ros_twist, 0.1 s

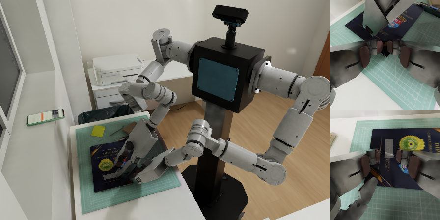R 587 -194 34, 54 -28 -79, -49 -87 -3, 62. L 552 -115 30, 9 -67 -74, -99 -11 -2, 26. Base. Head 0 46. Camera 1052 521 957, -62 -55 -56, -66 75 0

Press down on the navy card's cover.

right_twist: {linear: {x: 0.004, y: 0.004, z: -0.003}, angular: {x: -0.01, y: -0.03, z: 0.01}}
right_gripper: {position: 0.062}
left_twist: {linear: {x: -0.003, y: -0.004, z: -0.008}, angular: {x: 0.00, y: 0.00, z: 0.00}}
left_gripper: {position: 0.027}
cmd_vel: {linear: {x: 0.000, y: 0.000}, angular: {z: 0.00}}
head: {pan: 0.00, tilt: 0.00}
